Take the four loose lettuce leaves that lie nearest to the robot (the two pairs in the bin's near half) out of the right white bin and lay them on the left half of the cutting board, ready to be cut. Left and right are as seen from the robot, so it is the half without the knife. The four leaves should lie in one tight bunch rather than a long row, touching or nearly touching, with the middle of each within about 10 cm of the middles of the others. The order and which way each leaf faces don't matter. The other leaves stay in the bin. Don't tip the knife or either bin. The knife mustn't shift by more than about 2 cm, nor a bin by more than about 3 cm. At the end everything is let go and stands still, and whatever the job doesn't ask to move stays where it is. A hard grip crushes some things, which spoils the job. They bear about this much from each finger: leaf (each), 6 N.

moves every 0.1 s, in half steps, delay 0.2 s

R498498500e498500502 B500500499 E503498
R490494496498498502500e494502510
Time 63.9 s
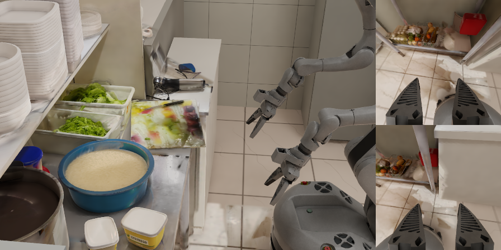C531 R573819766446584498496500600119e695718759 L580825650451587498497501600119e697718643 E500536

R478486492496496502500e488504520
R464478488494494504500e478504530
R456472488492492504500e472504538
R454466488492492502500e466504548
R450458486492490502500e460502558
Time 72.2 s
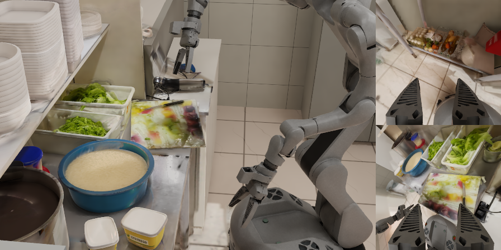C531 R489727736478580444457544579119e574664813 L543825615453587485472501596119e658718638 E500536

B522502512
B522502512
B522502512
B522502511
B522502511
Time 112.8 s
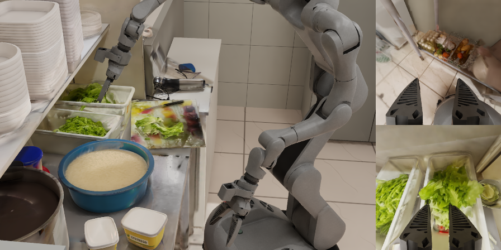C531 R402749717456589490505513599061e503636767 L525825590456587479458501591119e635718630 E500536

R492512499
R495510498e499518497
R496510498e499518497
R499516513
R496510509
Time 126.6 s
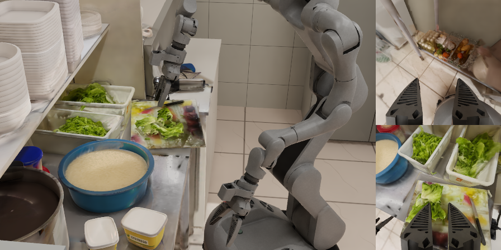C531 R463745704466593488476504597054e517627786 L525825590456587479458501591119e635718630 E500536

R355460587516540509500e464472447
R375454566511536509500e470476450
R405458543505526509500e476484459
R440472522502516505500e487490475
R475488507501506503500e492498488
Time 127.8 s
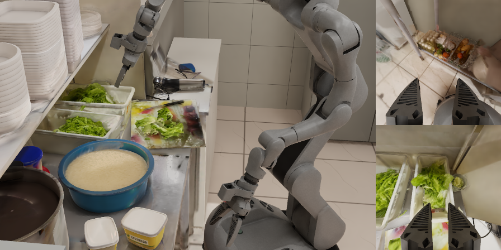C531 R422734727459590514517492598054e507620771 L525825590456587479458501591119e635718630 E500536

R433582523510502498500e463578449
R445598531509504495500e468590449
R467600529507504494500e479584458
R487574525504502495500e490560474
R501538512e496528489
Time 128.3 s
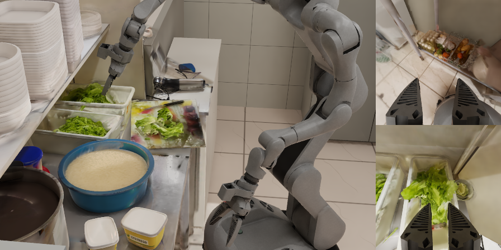C531 R406747731459589519519488597054e501633763 L525825590456587479458501591119e635718630 E500536

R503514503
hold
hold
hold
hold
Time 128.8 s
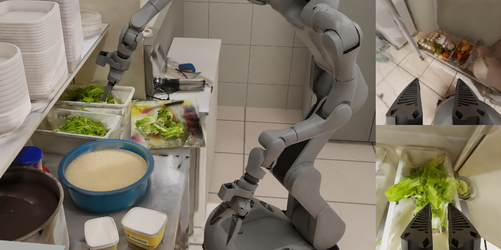C531 R406754733460590521520487597054e500639760 L525825590456587479458501591119e635718630 E500536

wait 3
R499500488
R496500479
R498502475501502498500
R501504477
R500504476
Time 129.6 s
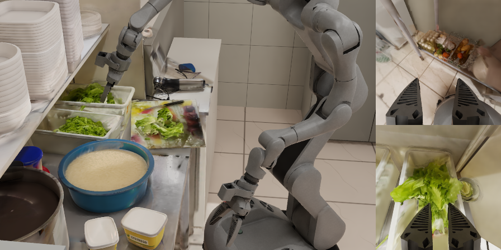C531 R404754730460589520519487597054e499640758 L525825590456587479458501591119e635718630 E500536

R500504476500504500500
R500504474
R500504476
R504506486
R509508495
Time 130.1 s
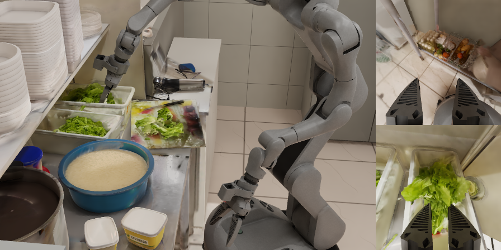C531 R404754724461589521520486597054e498642753 L525825590456587479458501591119e635718630 E500536

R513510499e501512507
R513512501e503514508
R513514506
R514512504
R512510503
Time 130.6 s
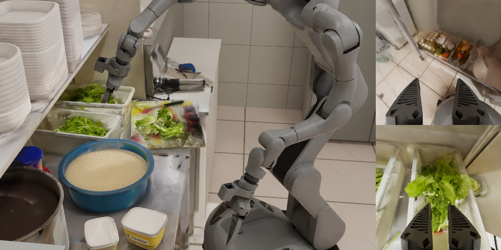C531 R406756722461590521521487597054e498644753 L525825590456587479458501591119e635718630 E500536

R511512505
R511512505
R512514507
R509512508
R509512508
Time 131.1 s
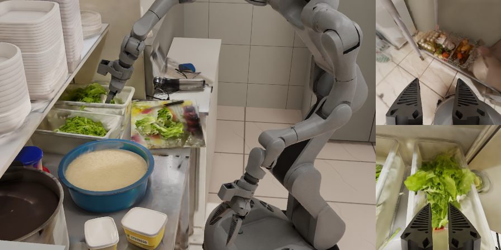C531 R409759720461590520521487597054e499644754 L525825590456587479458501591119e635718630 E500536

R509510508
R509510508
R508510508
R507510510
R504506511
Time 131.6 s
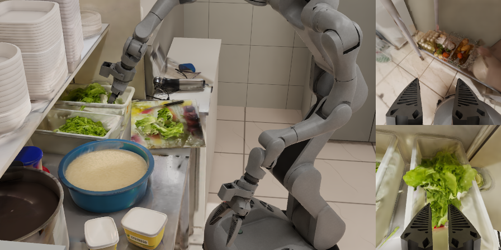C531 R411761720461590520521487597054e499644755 L525825590456587479458501591119e635718630 E500536

R502504510
R500502509503502499493
R500502509503502499493
R503502503
R505504502
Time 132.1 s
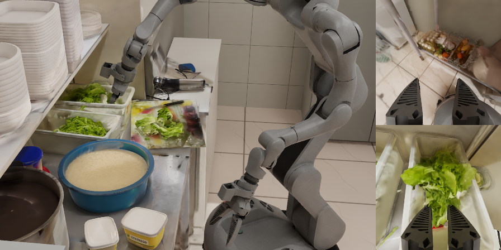C531 R411762721461589521521486597049e499645755 L525825590456587479458501591119e635718630 E500536

R504502500
hold
hold
R500498500
R500494500
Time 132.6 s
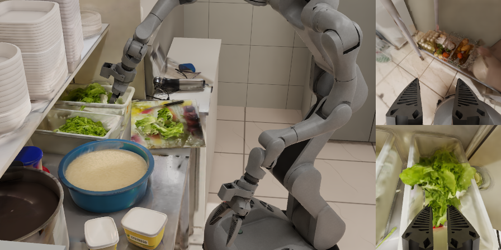C531 R411762721461590522521486597047e499645755 L525825590456587479458501591119e635718630 E500536

R500490500
R498478499
R498470499
R496474498
R499474497
R503468497
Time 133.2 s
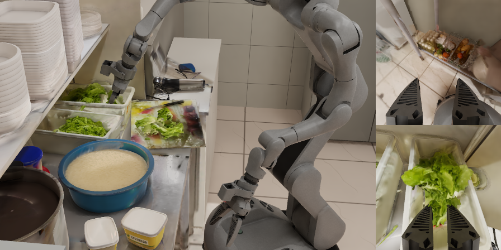C531 R412759721461590522521485597047e499643756 L525825590456587479458501591119e635718630 E500536

R503464497
R501474498
R501476498
R505472498499498502500
R503464497e503464512
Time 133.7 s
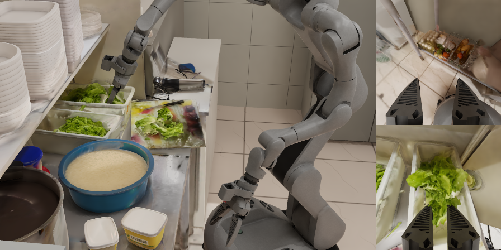C531 R413753721462590522521485597047e499639758 L525825590456587479458501591119e635718630 E500536

R496472498e502470505
R492466488496498505500
R500466491495496502500
R500464496495496502500
R497474497
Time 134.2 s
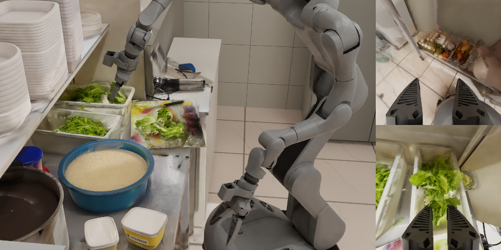C531 R416748721462590521520486597047e500634760 L525825590456587479458501591119e635718630 E500536

R499474497498494504500
R502468496498494504500e508468512
R502464495497494503500e510464513
R494468489497496503500
R497470492497496503500
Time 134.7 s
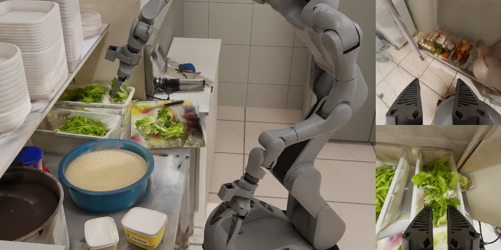C531 R418743722461590518516487598047e502630764 L525825590456587479458501591119e635718630 E500536

R504470495497494501500
R504464495497494501500
R499472497
R494484499e504482502
R494492499e501486498
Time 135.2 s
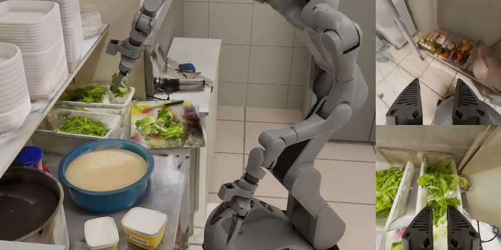C531 R419737720460590515513490599047e504626767 L525825590456587479458501591119e635718630 E500536

R492490492
R493492495
R493492495
R493494495
R495496496
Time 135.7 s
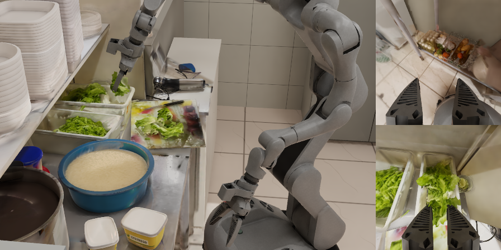C531 R419736721460590515512489599047e504624767 L525825590456587479458501591119e635718630 E500536

R497496497
hold
hold
hold
hold
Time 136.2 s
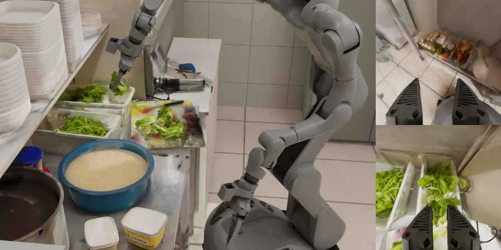C531 R419735721459590515512490599047e504623766 L525825590456587479458501591119e635718630 E500536

R515500461497492501500e498494490
R560500369498474499500e487480459
R625506284500456496500e476468420
R683516261501446492500e477462398
R702530311506448492500e484466401
R653528390505464493500e493478431
R572514460503484497500e498490469
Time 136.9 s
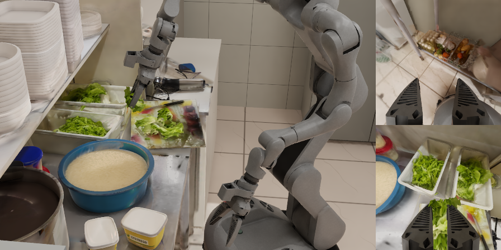C531 R445736680459591501482492598047e500618753 L525825590456587479458501591119e635718630 E500536

R518504493
hold
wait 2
R501512503
R499524502501500503500
R501534503
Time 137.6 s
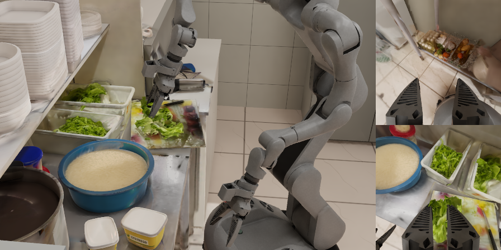C531 R459739670461592497471490595047e499615745 L525825590456587479458501591119e635718630 E500536

R504528506
R502530505504500502500
R500534504
R501538507503502503500
R499526508
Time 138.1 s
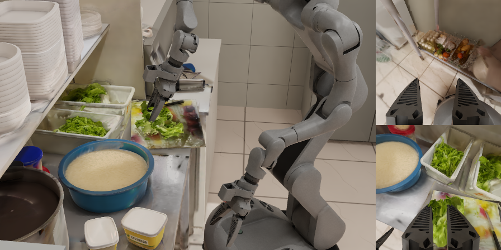C531 R459744669459591498471489595047e499618743 L525825590456587479458501591119e635718630 E500536

R501528507
R501532507503500503500
R499538506e496514479
R501528507
R502526505
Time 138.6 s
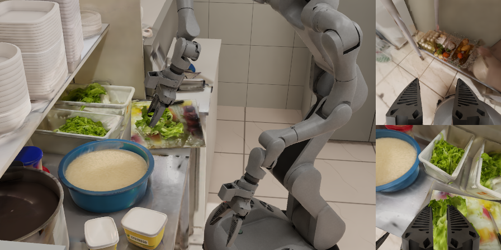C531 R459750669457590499473488595047e498622740 L525825590456587479458501591119e635718630 E500536

R501532507502502501500
R501538507
R499526506
R500526509
R500530511
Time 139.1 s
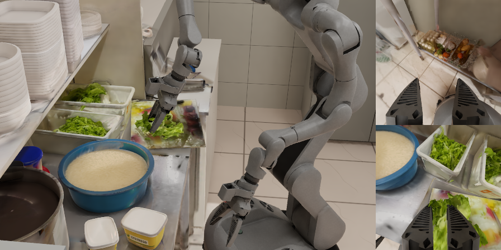C531 R460756670456590500474487596047e497625737 L525825590456587479458501591119e635718630 E500536

R502536514
R502526510
R502522510
R501524512
R502526514
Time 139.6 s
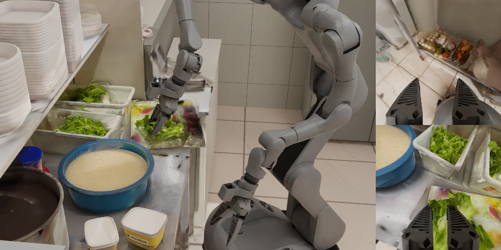C531 R460761671456590500474487596047e497628736 L525825590456587479458501591119e635718630 E500536

R503524512
R502520510
R502516510
R501510507
R500508504
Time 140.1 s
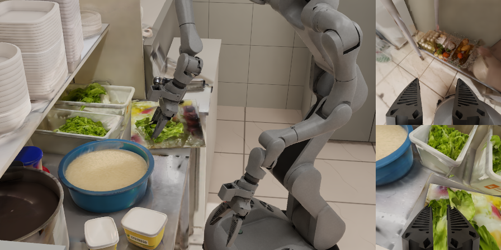C531 R461765673456590500474487596047e496630737 L525825590456587479458501591119e635718630 E500536

R500508504502498501515
R500506504502498501515
R501504503500500500509
hold
hold
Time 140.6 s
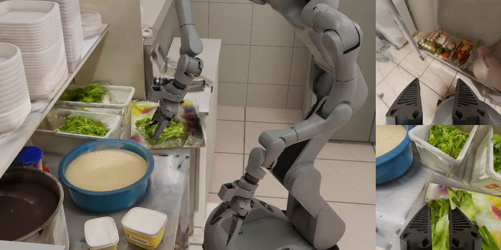C531 R461766674456590501473486595060e496630737 L525825590456587479458501591119e635718630 E500536

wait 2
R500488500
R500476500
R497466501
R499474502
R500474500
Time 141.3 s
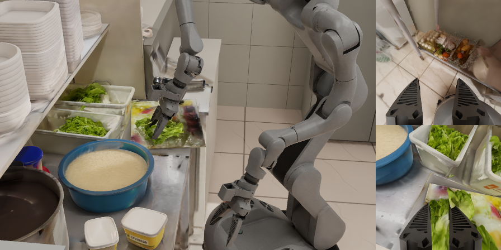C531 R461764674456590500473486595061e496629737 L525825590456587479458501591119e635718630 E500536

R503470499
R502464496
R501472498
R501484498
R503494499
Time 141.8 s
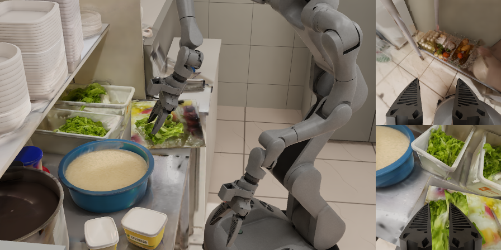C531 R460758674456590500473486595061e497625739 L525825590456587479458501591119e635718630 E500536

R503496499
R503496499e501490492
R503496499
hold
hold
